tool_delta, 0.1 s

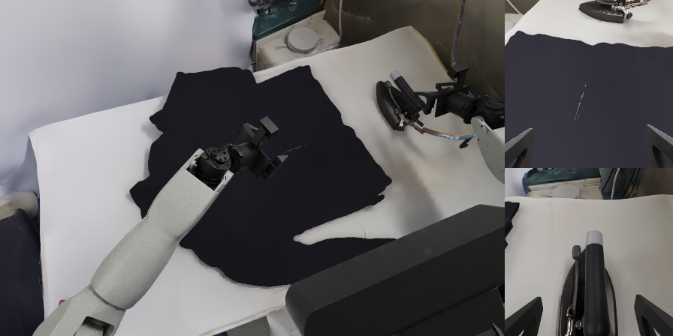R 528 820 580, -34 54 77, 92 3 38, 74. L 51 763 368, 65 57 50, 61 0 -79, 89. Camera 992, 0 93 37, 100 0 0

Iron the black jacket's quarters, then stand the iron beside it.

done
